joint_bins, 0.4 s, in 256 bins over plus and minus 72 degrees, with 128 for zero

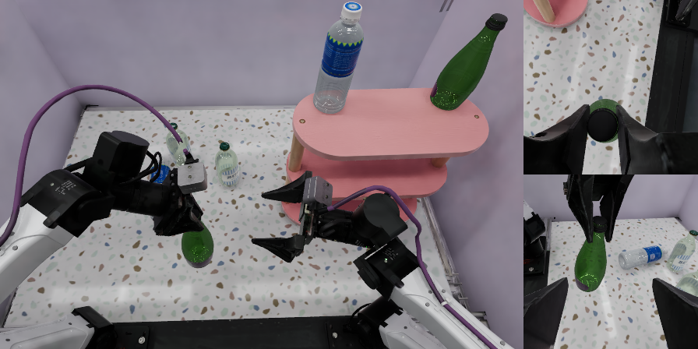R joints 30 44 30 20 -47 -2, 176 -56 296, 22 97 7, 97 -23 10, 86. L joints -34 68 71 -51 38 27, 189 68 265, 9 -80 -59, -98 -19 10, 28. Camera -84 -36 838, 55 -3 -84, -4 -100 2

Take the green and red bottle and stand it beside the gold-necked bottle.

128 166 127 154 117 128 255 128 127 128 130 128 128 0
